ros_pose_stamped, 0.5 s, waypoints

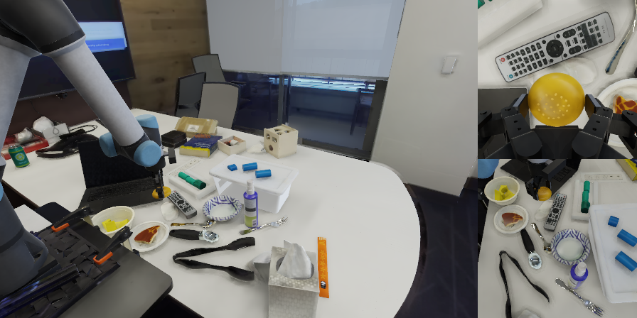R 483 60 98, 0 -1 -100, -67 -74 0, 69. Camera -47 -660 653, 74 49 -46, 53 -85 -4
pose: {position: {x: 0.4828, y: 0.0595, z: 0.0977}, orientation: {x: 0.934, y: -0.358, z: 0.000, w: 0.003}}
gripper: {position: 0.0692}

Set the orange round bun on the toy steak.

pose: {position: {x: 0.3983, y: 0.0092, z: 0.0613}, orientation: {x: 0.885, y: -0.465, z: 0.001, w: 0.003}}
gripper: {position: 0.0296}
